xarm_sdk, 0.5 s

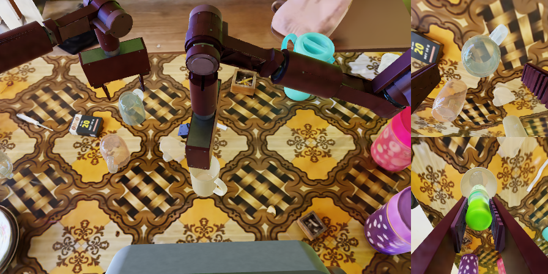R 366 -3 226, 0 -1 -100, 98 -19 1, 21. L 608 219 138, -1 0 -100, 31 -95 -1, 91. Camera 23 8 898, 49 -2 -87, -3 -100 0
right.set_servo_cartesian([365.7, -2.6, 226.4, 179.6, 0.7, 79.3])
right.set_gripper_position(192)
left.set_servo_cartesian([608.1, 218.9, 137.8, -179.6, 0.2, 18.3])
left.set_gripper_position(845)

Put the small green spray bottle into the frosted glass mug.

right.set_servo_cartesian([366.3, -2.5, 198.1, 179.7, 0.5, 79.3])
right.set_gripper_position(150)
left.set_servo_cartesian([608.0, 219.0, 137.6, -179.6, 0.2, 18.3])
left.set_gripper_position(850)
